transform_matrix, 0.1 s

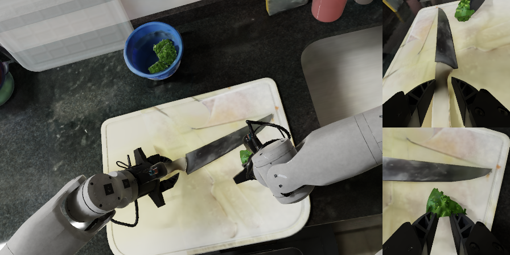R 289 -71 21, 32 11 -94, 33 -94 0, 17. L 320 146 25, 32 -51 -80, -94 -24 -22, 38. Camera 97 -14 870, 36 10 -93, -16 -97 -17
right matrix: 0.888 0.333 0.317 0.289 0.313 -0.943 0.112 -0.071 0.336 0.000 -0.942 0.021; gripper: 0.017
left matrix: 0.080 -0.944 0.319 0.320 -0.827 -0.242 -0.507 0.146 0.556 -0.223 -0.800 0.025; gripper: 0.038

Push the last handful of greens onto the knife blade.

right matrix: 0.886 0.335 0.320 0.305 0.315 -0.942 0.113 -0.064 0.340 0.001 -0.940 0.022; gripper: 0.016
left matrix: 0.081 -0.944 0.318 0.320 -0.827 -0.242 -0.508 0.146 0.557 -0.222 -0.800 0.024; gripper: 0.000
